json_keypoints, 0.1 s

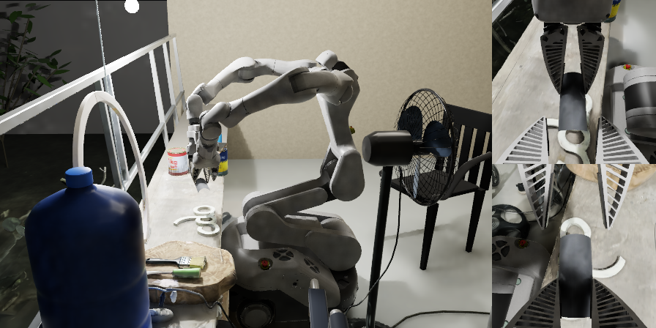R 552 78 162, -5 42 -91, 99 13 0, 42. L 541 162 205, 8 -56 -83, -99 -14 0, 68. Camera 558 1842 877, -11 -93 -34, -99 11 0
{"right": {"points": [558.9, 28.2, 270.6, 521.9, 74.1, 161.6, 582.9, 82.3, 161.7]}, "left": {"points": [531.5, 228.6, 303.9, 496.9, 155.8, 204.5, 584.5, 167.8, 204.7]}}

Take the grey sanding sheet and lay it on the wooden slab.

{"right": {"points": [558.9, 28.2, 270.6, 523.9, 74.3, 161.6, 580.9, 81.9, 161.7]}, "left": {"points": [533.0, 216.4, 287.2, 497.6, 143.4, 188.0, 586.9, 155.5, 188.1]}}
